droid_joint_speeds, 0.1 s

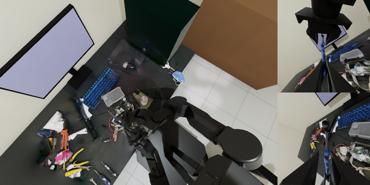R joints -42 10 47 -111 -65 -60 46, 485 39 253, 63 60 -49, 19 -73 -65, 32. L joints -3 0 -31 105 -48 23 -17, 414 53 203, 97 -4 25, 11 -81 -58, 11. Camera 381 -26 961, 15 -19 -97, -78 -63 0

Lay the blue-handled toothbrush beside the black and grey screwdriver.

[0.00, 0.00, 0.00, 0.00, 0.00, 0.00, 0.00, 0.67, -0.03, -0.01, 0.01, -0.01, 0.00, 0.09, 0.04, 1.00]
